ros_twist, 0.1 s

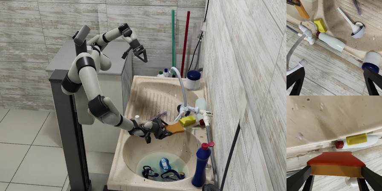R 464 -111 42, 78 45 -44, -41 89 19, 57. L 302 210 299, 57 -28 -78, -16 89 -44, 89. Camera 450 -1479 1204, -8 82 -56, 100 9 0

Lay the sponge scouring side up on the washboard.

right_twist: {linear: {x: -0.103, y: 0.027, z: 0.106}, angular: {x: 0.95, y: 0.65, z: 0.10}}
right_gripper: {position: 0.047}
left_twist: {linear: {x: 0.038, y: -0.067, z: -0.094}, angular: {x: -0.77, y: 0.53, z: 0.12}}
left_gripper: {position: 0.089}
